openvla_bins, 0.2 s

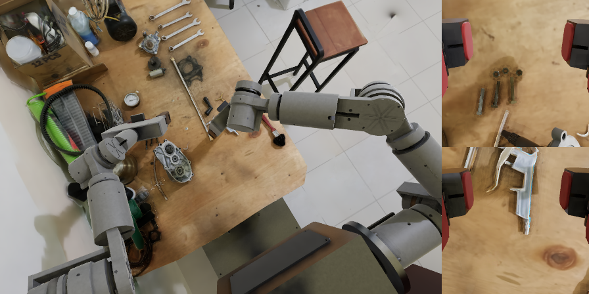R 13 -99 1028, -11 8 99, 68 -72 14, 106. L -281 -110 1005, -7 -27 96, 99 -16 2, 106. Camera 1056, 1 -18 -98

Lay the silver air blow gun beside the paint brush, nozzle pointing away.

145 140 139 128 129 132 255 128 128 128 128 128 128 255
